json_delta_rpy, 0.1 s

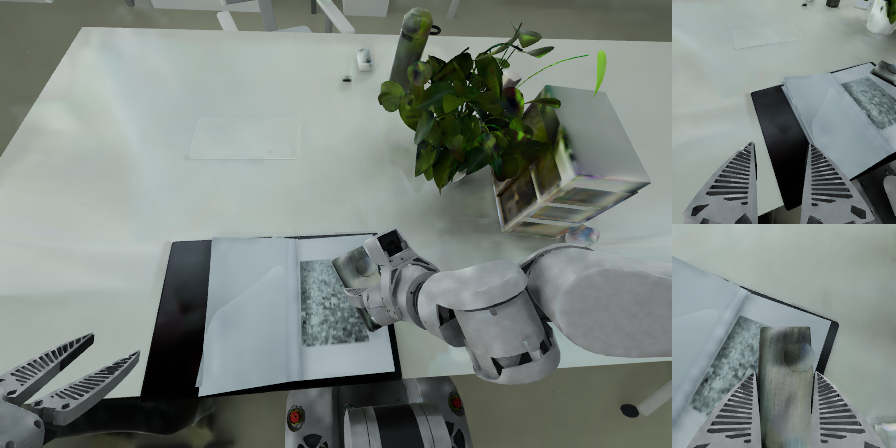R 550 72 73, 35 15 -93, 41 -91 1, 72. L 446 485 148, 58 -22 -78, -35 -94 0, 69. Camera 399 174 627, 46 -8 -88, -6 -100 6

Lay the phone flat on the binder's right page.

{"right": {"position": {"x": -1.7, "y": 4.7, "z": 0.0}, "rotation": {"roll": 0.1, "pitch": -0.1, "yaw": 0.3}, "grip": 0.57}, "left": {"grip": 0.59}}
